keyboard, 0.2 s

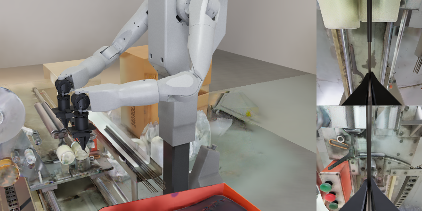R -458 667 1533, -3 100 1, -87 -2 -50, 5. L -319 661 1293, -1 100 -1, 87 1 50, 4. Base. Camera 965, 0 34 94, 100 0 0

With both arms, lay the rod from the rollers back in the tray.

R> d45 r12 w9 x5 L> d44 r11 w8 x4
